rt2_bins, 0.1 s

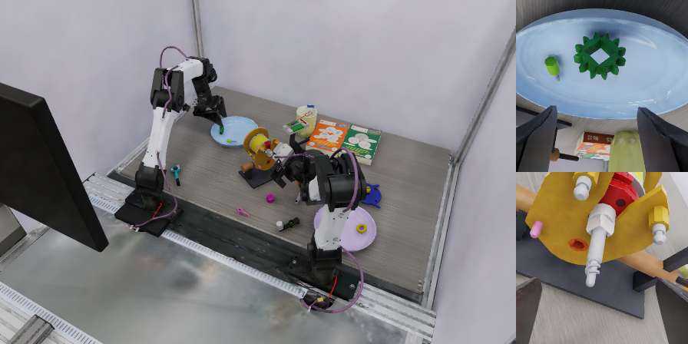R 277 -41 133, 42 89 -14, 80 -29 53, 86. L 464 312 77, 2 -24 -97, 95 30 -6, 57. Camera -623 -412 1006, 65 33 -69, 45 -89 0

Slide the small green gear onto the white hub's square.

0 128 128 128 128 128 128 0 128 128 128 128 128 128 88
